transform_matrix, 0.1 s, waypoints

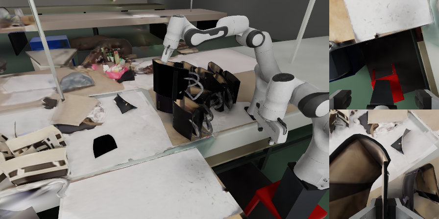R 736 -241 460, 27 -5 -96, -26 -97 -2, 3. L 320 306 301, -4 -2 -100, 3 -100 2, 78. Camera 820 966 867, -6 -85 -53, -100 7 0
right matrix: 0.928 -0.259 0.267 0.736 -0.254 -0.966 -0.054 -0.241 0.272 -0.018 -0.962 0.460; gripper: 0.003
left matrix: 0.999 0.033 -0.044 0.320 0.032 -0.999 -0.017 0.306 -0.044 0.016 -0.999 0.301; gripper: 0.078

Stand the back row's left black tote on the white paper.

right matrix: 0.925 -0.277 0.261 0.727 -0.272 -0.961 -0.053 -0.181 0.265 -0.022 -0.964 0.463; gripper: 0.000
